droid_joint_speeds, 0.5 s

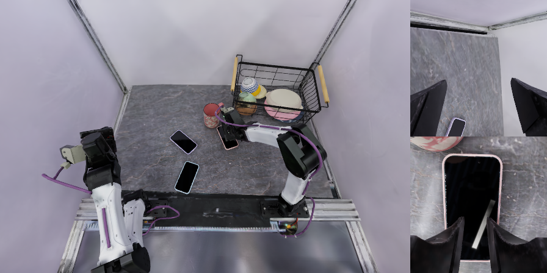R joints 33 107 61 -9 11 11, 366 -86 31, 58 18 -80, 32 -95 2, 30. L joints 23 35 40 -30 -20 -71, 229 429 242, 65 64 -41, 59 -8 80, 84. Camera -111 14 854, 50 3 -87, 1 -100 -3

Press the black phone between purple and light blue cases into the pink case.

[0.00, 0.00, 0.01, -0.01, 0.00, 0.00, 0.65, 0.00, 0.00, 0.00, 0.00, 0.00, 0.00, 0.00]
